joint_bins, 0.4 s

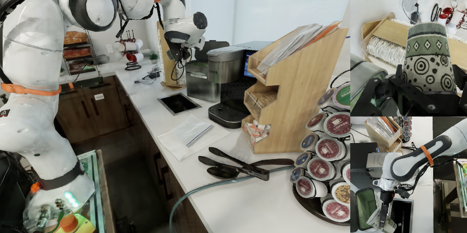R joints -4 26 30 -92 62 132 -25, 669 414 599, 12 89 -44, -18 46 87, 79. Camera 199 -551 762, 34 80 -49, 90 -43 -10

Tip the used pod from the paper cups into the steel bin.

136 149 124 158 121 118 151 228
